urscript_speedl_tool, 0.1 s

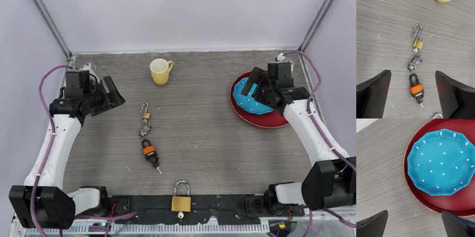R 259 775 533, -3 71 70, 91 31 -28, 87. L -250 747 491, 18 70 69, 91 -39 16, 70. Camera 954, -2 87 49, 100 3 0

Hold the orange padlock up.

speedl(in_tool([0.000, 0.000, 0.000, 0.00, 0.00, 0.00]), a=5) # right
rq_move(0) # right
speedl(in_tool([-0.109, 0.027, 0.027, 0.20, -0.37, -0.02]), a=5) # left
rq_move(49) # left
